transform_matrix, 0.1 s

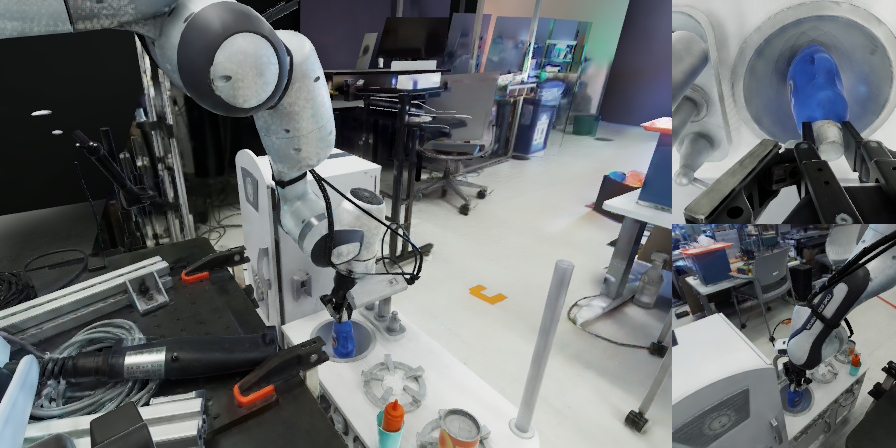R 595 231 68, -2 23 -97, -100 -8 0, 25. Camera 222 -418 647, 44 80 -41, 88 -48 0
matrix: 0.075 -0.997 -0.022 0.595 -0.969 -0.078 0.232 0.231 -0.233 0.004 -0.972 0.068; gripper: 0.025

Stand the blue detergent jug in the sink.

matrix: 0.076 -0.997 -0.022 0.594 -0.968 -0.079 0.237 0.231 -0.238 0.003 -0.971 0.070; gripper: 0.000
